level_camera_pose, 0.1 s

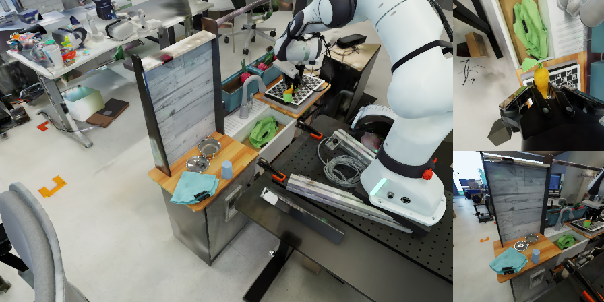R 315 796 1216, -3 100 2, -57 -3 82, 26. Camera 898, 0 70 71, 100 0 0
R579699554497600502443497582026

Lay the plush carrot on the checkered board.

R588701565500600500441500581000
